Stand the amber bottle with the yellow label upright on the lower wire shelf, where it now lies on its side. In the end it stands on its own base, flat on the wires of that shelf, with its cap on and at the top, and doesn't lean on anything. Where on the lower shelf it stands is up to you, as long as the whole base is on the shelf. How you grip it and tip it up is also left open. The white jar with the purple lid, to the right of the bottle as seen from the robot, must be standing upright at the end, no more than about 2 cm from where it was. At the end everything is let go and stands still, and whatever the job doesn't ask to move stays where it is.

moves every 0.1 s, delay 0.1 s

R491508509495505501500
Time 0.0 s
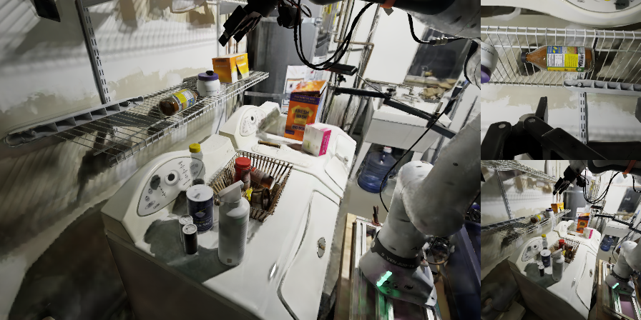C532 R487519432441574531459505409088e628516371

R483516518490510501500
R481517520489510501500
R474519524487513502500
R469517526484515504500
R474509520487512504500
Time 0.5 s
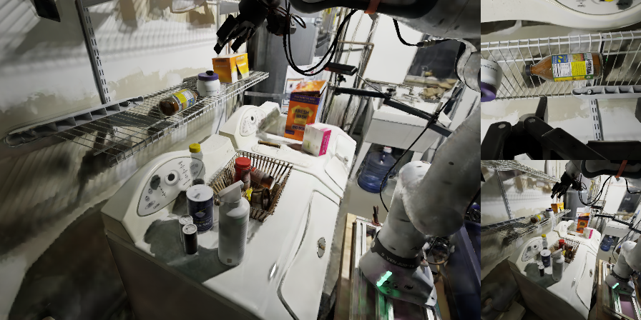C532 R483528438445578530447494415088e622516373

R472510521486513504500
R471511521484514504500
R470513522482517504500
R469516523481518504500
R470516522480519504500
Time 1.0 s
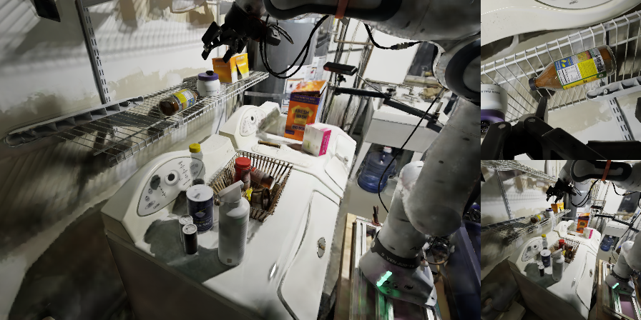C532 R475534445447580526434480427088e613517378

R471516521479519503500
R473514518479519503500
R474513517479519503500
R475511515480519504500
R476511513480519504500
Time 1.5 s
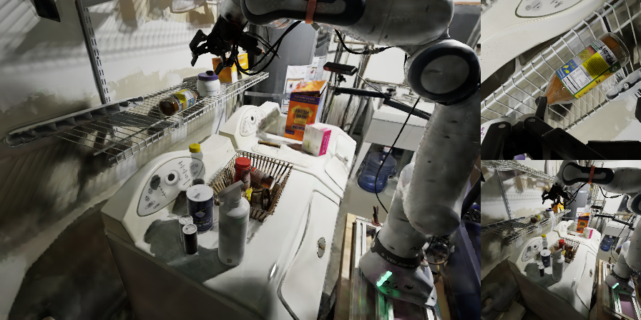C532 R466544453449584518420461455088e601521385

R478510512480518503500
R480510510480518503500
R481509509480519503500
R481508508480519504500
R486503505485513503500
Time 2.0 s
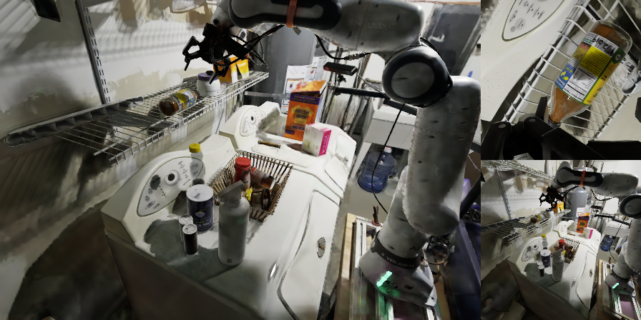C532 R460551457450586510414451485088e593525390

R487502504485513503500
R489501503485513502500
R490500502487512502500
R490500503487511502500
R490501502486512503500
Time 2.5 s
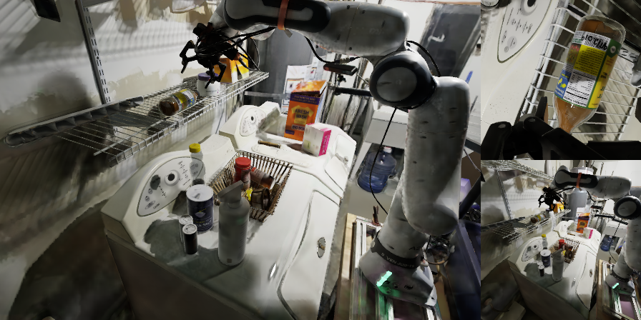C532 R457554458449586505414449506088e589528393

R491501502486512503500
R491501502484514503500
R491501502482516503500
R492498501486512502500
R494497501491507501500
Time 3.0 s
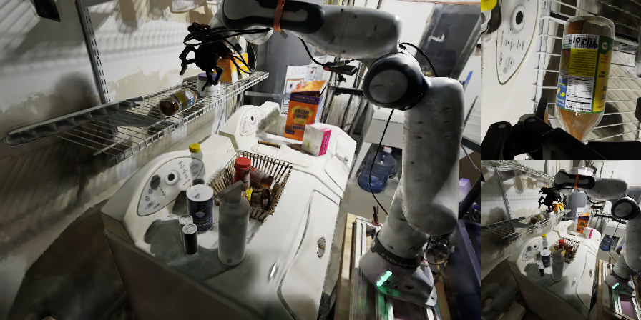C532 R455556459447585499419450530088e587529395

R495495500495504501500
R496493499496502501500
R497493498497501501500
R497493498497501501500
R497495500
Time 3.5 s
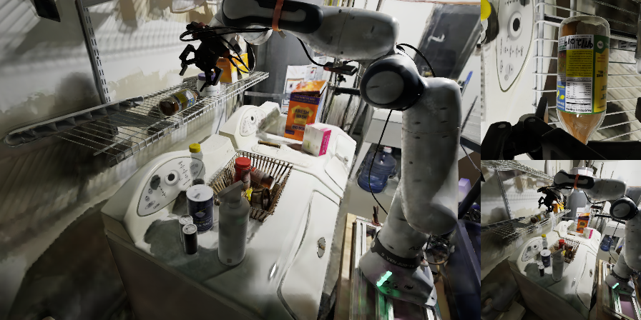C532 R454556459447584498420450533088e586530396

R498497501
R498500501
hold
hold
hold
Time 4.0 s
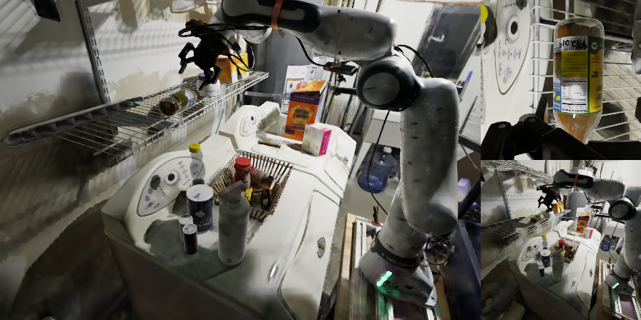C532 R453555459446584497420450535088e585531396

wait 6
R494513499
R488526498
R485531499
R481534500
R481532501
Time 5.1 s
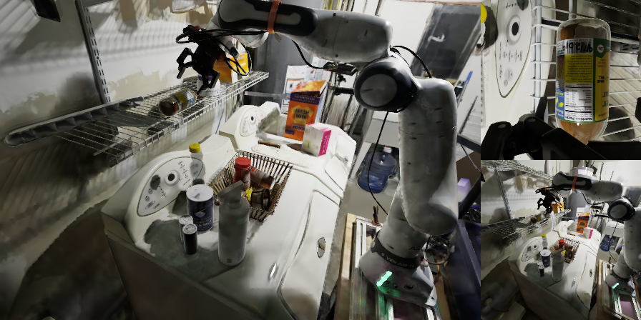C532 R450561459447585496420452535088e584532397

R483527501
R485523500
R490516500
R491513500
R493511500
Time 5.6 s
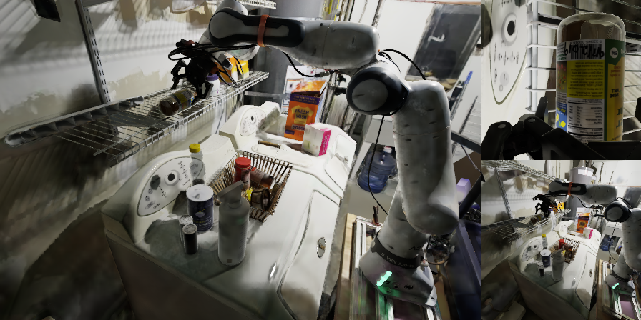C532 R446569459448585496420452535088e580534397

R493510500
R492511500
R492512500
R492511500
R492511500
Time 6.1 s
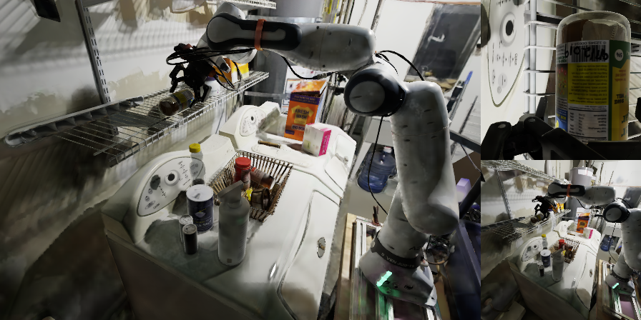C532 R444572459448585496420452535088e579535398

R494508500
R495506500
R496504500
R497503500
R497503500
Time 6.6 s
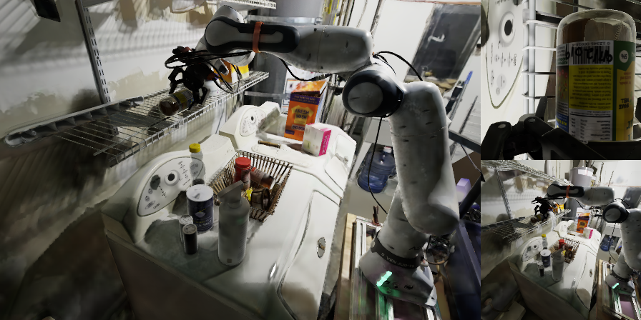C532 R443573459447585496420452535088e579536398

R498503499
R500503499
hold
R502499500
R503498500
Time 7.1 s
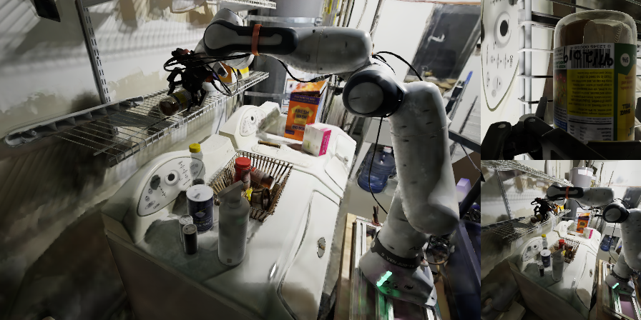C532 R442575459446584497421451535088e578536398

R503497500
R503497500
R503498499
R502498499
R502499498
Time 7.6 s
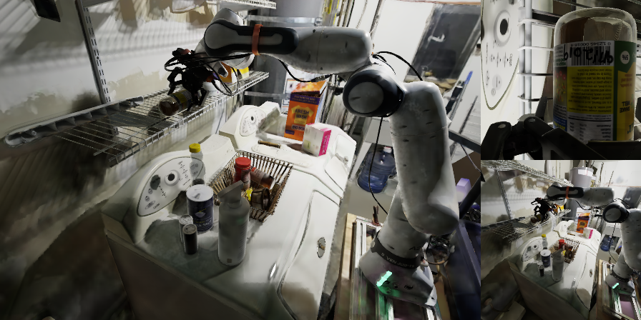C532 R442574459446584497421450535088e579536398

R502500499
R502501499
R502501499
hold
hold
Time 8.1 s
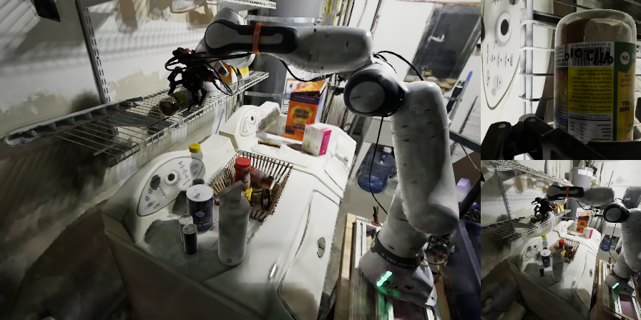C532 R442574459446584497420450535088e579535398

hold
hold
hold
R500500500500500500460
R500500500500500500460
R500500500500500500460
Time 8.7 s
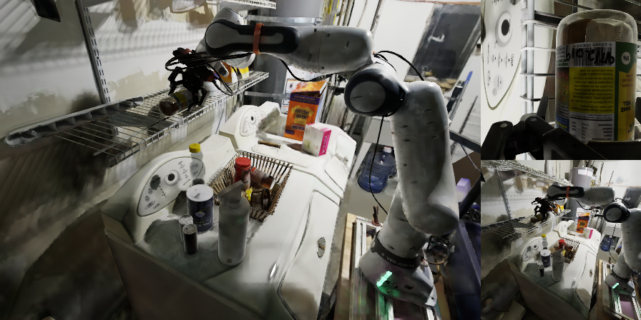C532 R442574459446584497420450535079e579535397

R500500500500500500460
R500500500500500500460
R499500500500500500460
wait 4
R499490500
R499480500
R499470501508499500490
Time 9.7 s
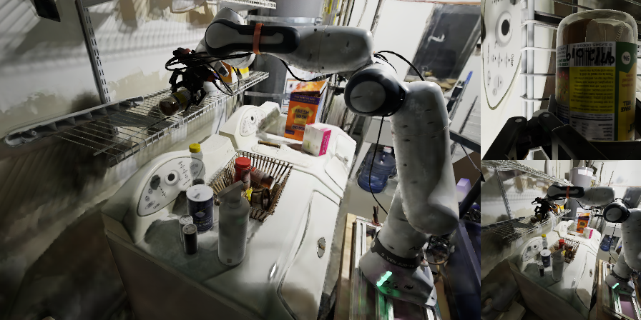C532 R443574458446584497420451534070e579535397

R498460503516498501490
R497456506524497500490
R496455506528497500490
R495458507529497500490
R495462508530497500490
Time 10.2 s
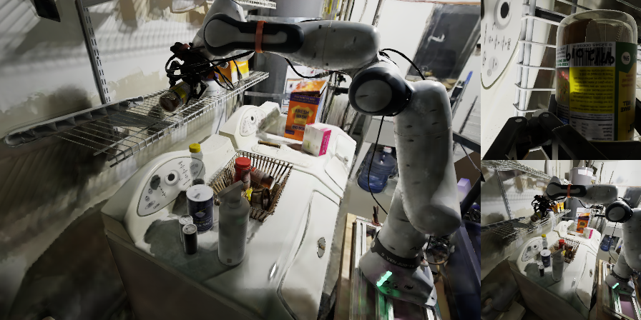C532 R442566458449585512417447519070e580533394

R496466510530497499490
R497467510530497499490
R498467510529497498490
R498467509529497498490
R498468508529497498490
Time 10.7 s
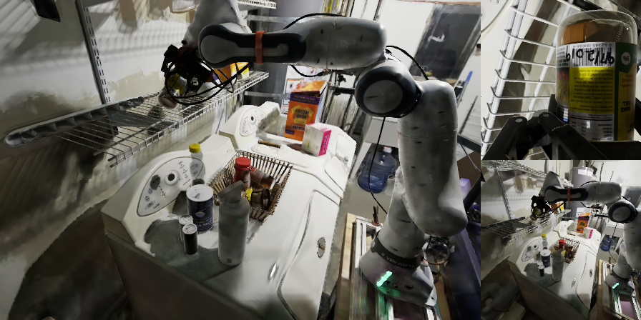C532 R441560460451581534414449498070e580532390

R497468508529497499490
R496470507529497499490
R496472506528497499490
R496474505528497499490
R496475504528496499490
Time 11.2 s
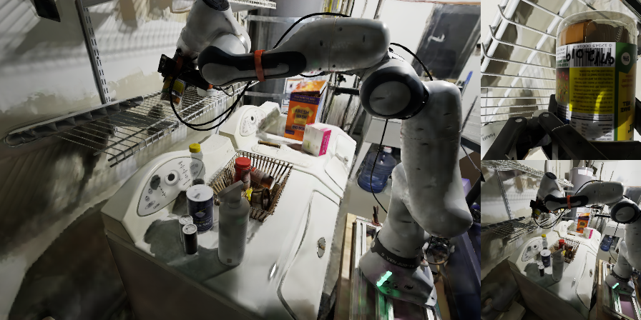C532 R440557463454568557411461475070e580531385

R496476503528496499490
R496477502528496499490
R497478501528495499490
R496478500527494499490
R497480500527494499490
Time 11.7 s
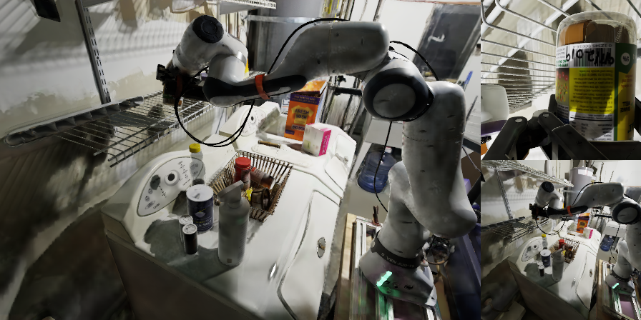C532 R439558465455551574411479460070e580530383

R497480499527494498490
R497481498527493498490
R496482496527493498490
R496479495520494500490
R496477495513495502490
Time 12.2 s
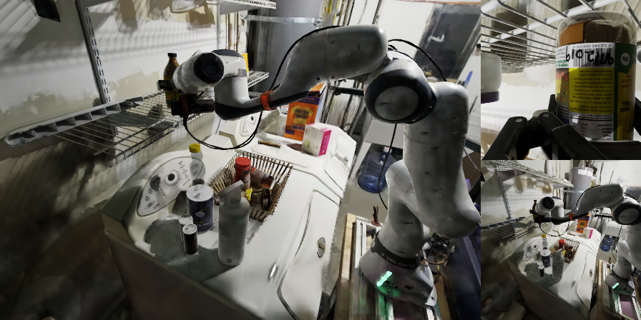C532 R439560466453531583413499451070e580530380

R496476495507497503490
R497476495506497504490
R497476495505498504490
R497476495505498504490
R497478496504498504490
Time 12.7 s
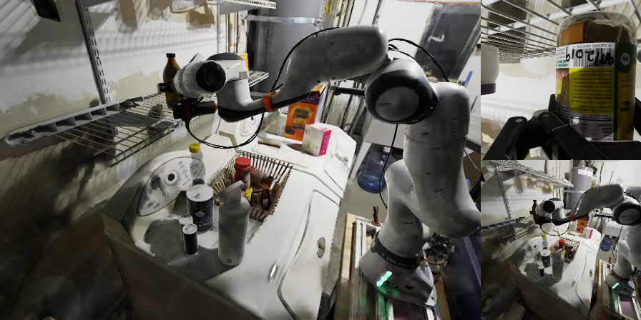C532 R438558465452528583414501450070e581530380

R498482497503499503490
R498489499
R498495500
R498499501
R497501501
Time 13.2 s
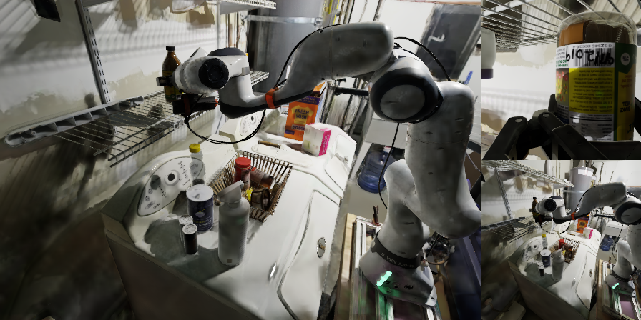C532 R438553464450525583414500449070e582529379

R497501501
R497501501
R497501501
R497501501
R497501501
R497501501
R497501501
R498500501
R498499501
R499498501
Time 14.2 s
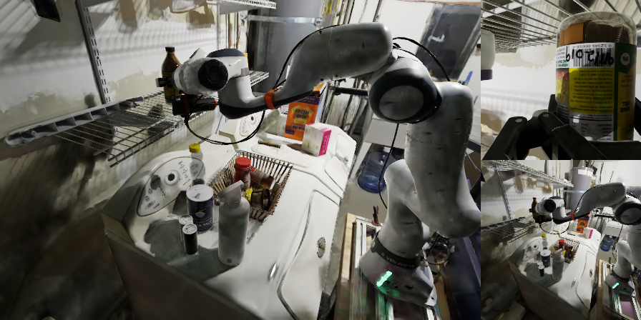C532 R438554464450525583414500449070e581529379

R500498501
R500499502
R501500502
R501501502
hold
hold
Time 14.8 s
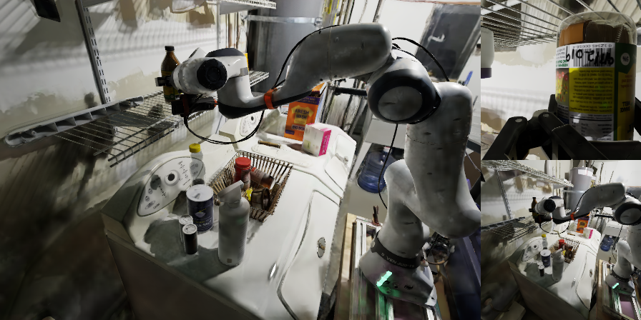C532 R437554464451524583414500449070e581529379

hold
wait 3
R500505499499499499490
R500509499
R500513499498499498490
R500515499497499498490
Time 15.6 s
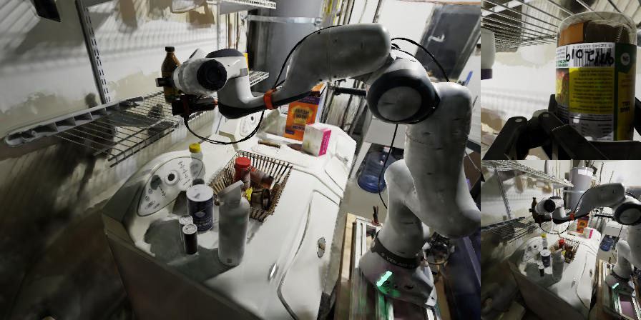C532 R437555465451524584414501449070e581530379

R501512498497499499490
R501512498497499499490
R502512497497499499490
R502511497
R502512497
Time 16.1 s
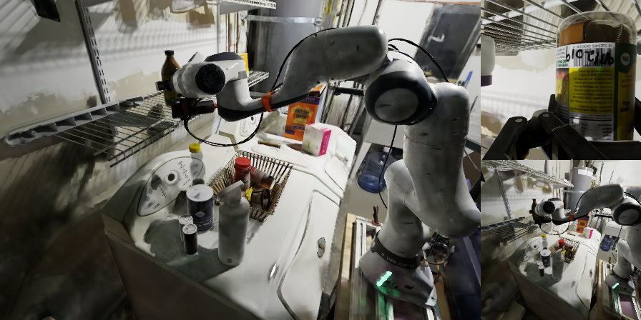C532 R437557465451525584414501449070e580530379

R502511497
R503510497
R503508497
R503507497
R504506497
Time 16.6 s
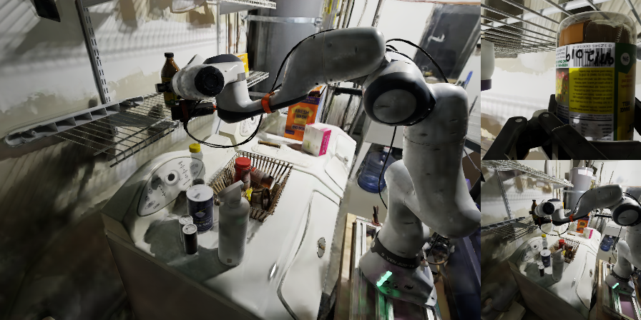C532 R437559465452526584414501450070e579531379

R504506497
R503506497
R503504497
R504502497
R504502497
R504502497
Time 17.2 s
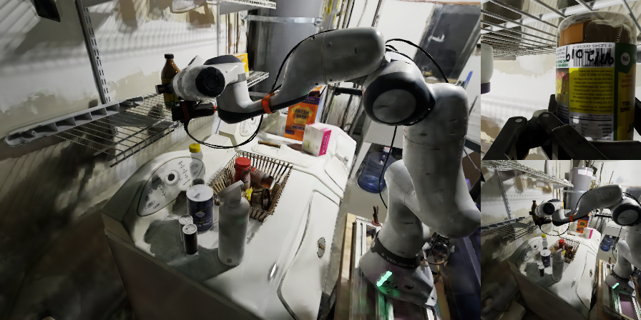C532 R437560465451526583414501449070e579530380

R504502498
R503502498
R502502499
R501502500
hold
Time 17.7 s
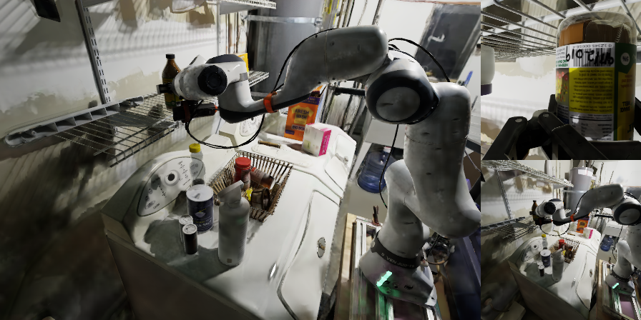C532 R438560464450527582414500448070e581530380

R500502500
R500502500
R500502500
R500502500
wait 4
R500502500500500500518
R500502500500500500518
R500502500500500500518
R500502500500500500512
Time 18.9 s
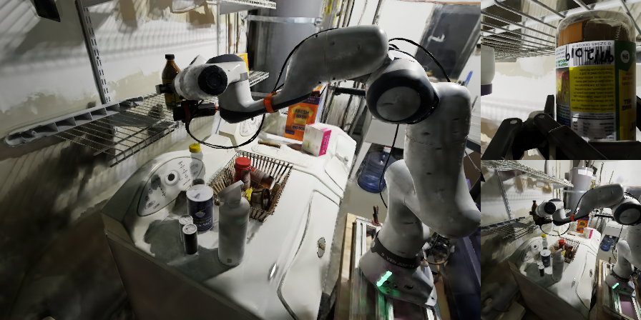C532 R438560464450527582414500448087e581530380

hold
hold
hold
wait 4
R506496489
R513492477
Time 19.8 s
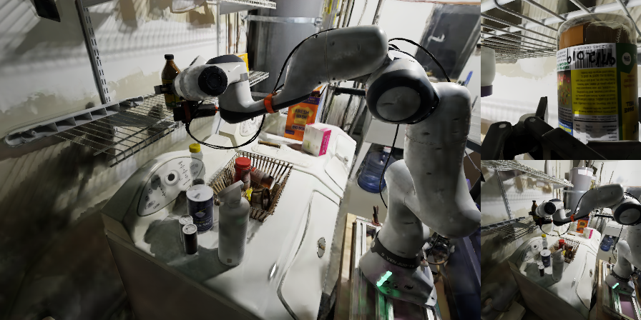C532 R438560464450528582414500448088e582529379

R520487468
R525484466
R527484469
R525487475
R524484476
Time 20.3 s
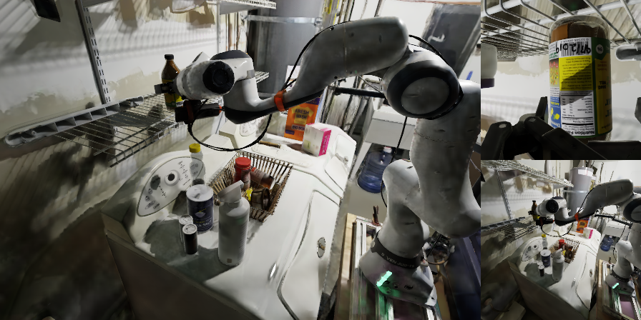C532 R442557453450529582415500447088e588525377

R524479474
R519482481
R514486488
R509492497503501500500
R506495502503502500500
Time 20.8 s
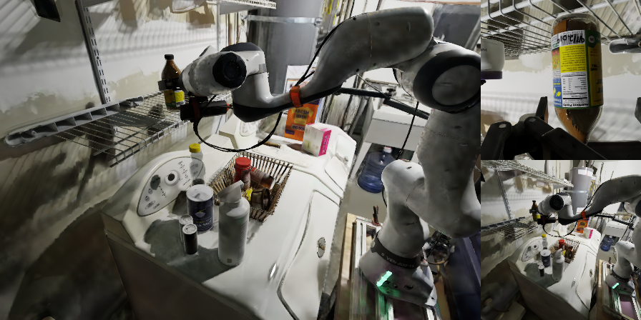C532 R448552445449530581415499447088e596522376

R504495503503502500500
R502495501
R501496500
R500496500
R500498501
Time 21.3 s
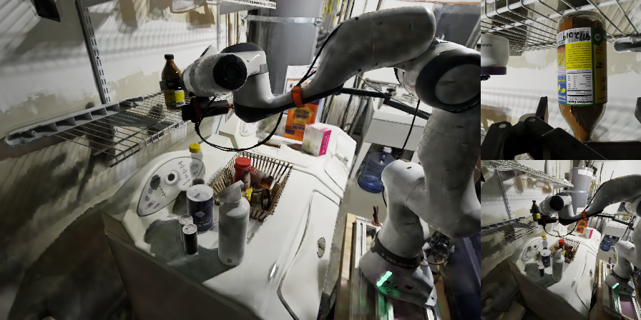C532 R449551446451528583414501449088e597521376

hold
hold
hold
hold
hold
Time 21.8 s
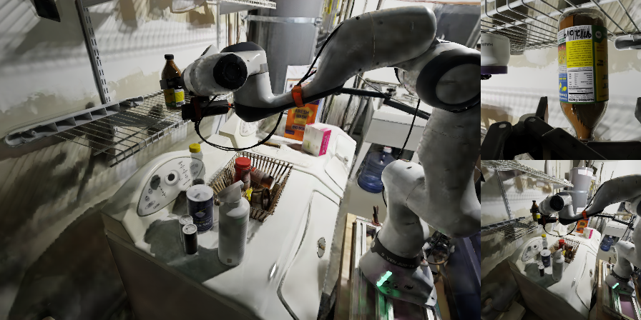C532 R449551446451527583414500449088e597521376

hold
hold
hold
hold
hold
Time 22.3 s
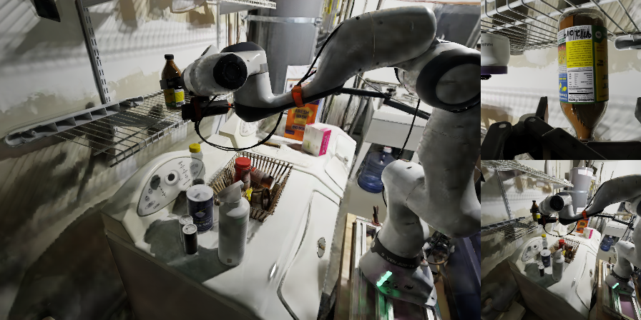C532 R449551446451527583414500449088e597521376

hold
hold
hold
hold
hold
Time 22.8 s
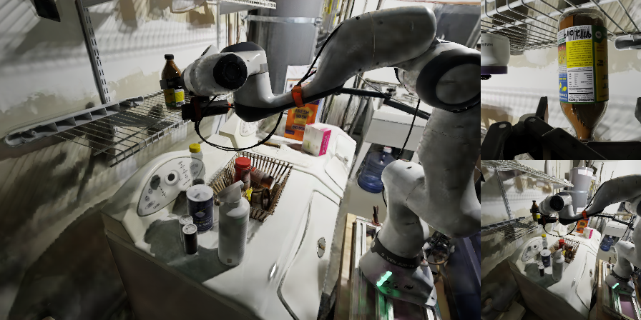C532 R449551446451527583414500449088e597521376

hold
hold
hold
hold
hold
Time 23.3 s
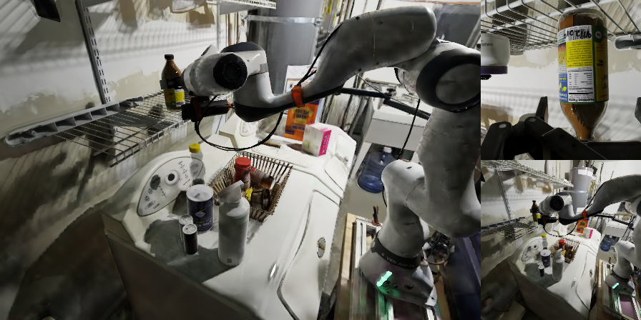C532 R449551446451527583414500449088e597521376

done
